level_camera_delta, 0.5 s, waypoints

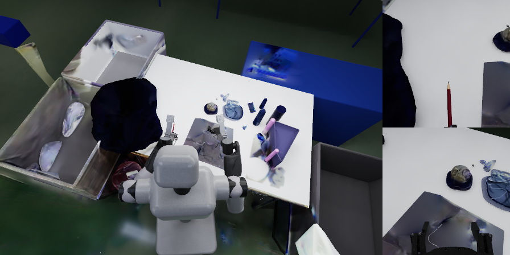R 178 1195 657, -16 59 79, 98 2 18, 70. L -109 1234 624, 7 76 65, 99 1 -12, 6. Camera 1363, 1 88 48, 100 -2 0

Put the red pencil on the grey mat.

L604519498495533500494
